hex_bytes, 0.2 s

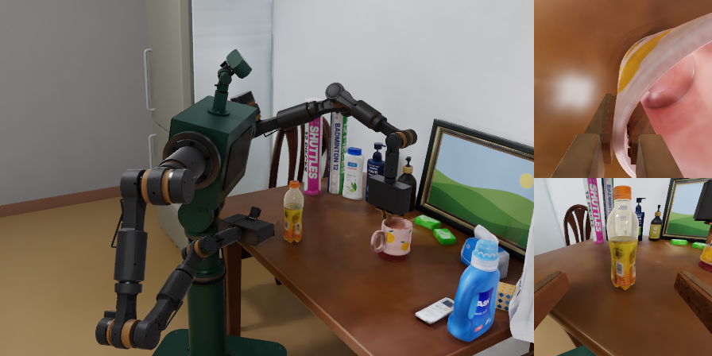R -5 734 1627, 55 11 83, 83 1 -55, 72. L 385 776 1691, -1 100 1, 64 1 -77, 6. Base. Head 25 50. Camera 870, 0 34 94, 100 0 0

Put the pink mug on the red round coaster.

8008008008008008000008048008308047F57F9FFF800800800800800
